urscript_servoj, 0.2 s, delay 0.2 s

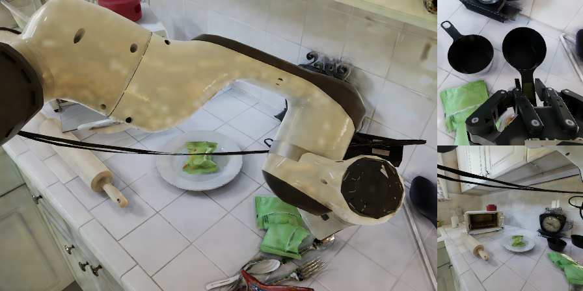R joints -25 48 -25 -79 71 127 79, 665 -466 76, 61 18 -77, 32 -95 3, 30. Camera 124 -555 659, 59 45 -67, 60 -80 0
servoj([-0.4282, 0.8435, -0.4320, -1.3789, 1.2335, 2.2214, 1.3780])
rq_move(166)

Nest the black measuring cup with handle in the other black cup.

servoj([-0.4471, 0.8317, -0.4443, -1.3081, 1.1172, 2.0266, 1.3462])
rq_move(255)
